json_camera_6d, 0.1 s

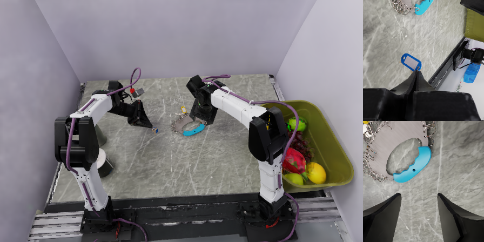R 91 -4 931, 6 23 97, 94 32 -13, 54. L -141 15 901, 79 24 56, 61 -30 -73, 2. Camera 881, -2 -57 -82
{"right": {"position": [0.091, -0.004, 0.931], "rotation": [0.343, -0.918, 0.197, 0.937, 0.322, -0.134], "gripper": 0.054}, "left": {"position": [-0.141, 0.015, 0.901], "rotation": [0.009, -0.921, 0.389, 0.612, -0.302, -0.730], "gripper": 0.002}}

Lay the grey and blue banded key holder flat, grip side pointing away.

{"right": {"position": [0.095, -0.002, 0.931], "rotation": [0.562, -0.811, 0.163, 0.811, 0.500, -0.304], "gripper": 0.055}, "left": {"position": [-0.141, 0.016, 0.906], "rotation": [0.008, -0.918, 0.397, 0.616, -0.308, -0.725], "gripper": 0.000}}
